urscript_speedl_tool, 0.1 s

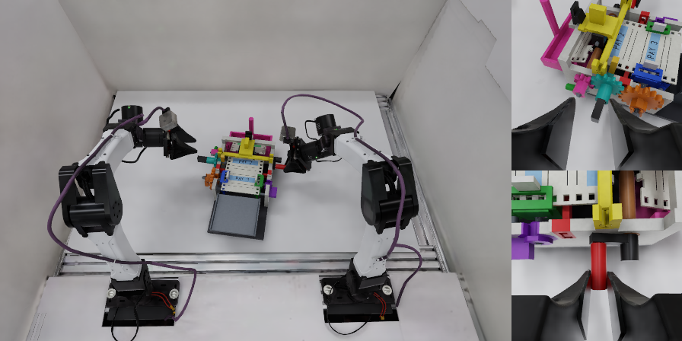R 99 852 542, -81 58 9, 14 4 99, 15. L -196 773 574, 95 24 20, 21 1 -98, 37. Camera 946, 0 85 53, 100 0 0

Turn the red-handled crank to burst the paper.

speedl(in_tool([0.028, 0.033, -0.019, 0.03, 0.02, 0.03]), a=5) # right
rq_move(255) # right
speedl(in_tool([0.000, 0.000, 0.000, 0.00, 0.00, 0.00]), a=5) # left
rq_move(153) # left
